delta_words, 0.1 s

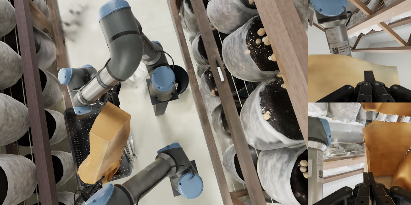R -249 1081 -172, 61 -13 78, -76 19 62, 2. L -151 953 123, 61 -28 -74, 32 -76 56, 0. Camera 2192, 0 98 18, 100 0 0

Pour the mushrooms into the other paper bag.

R down 1 near 1 tipaway 0 open 1 L left 2 up 2 near 3 tipaway 1
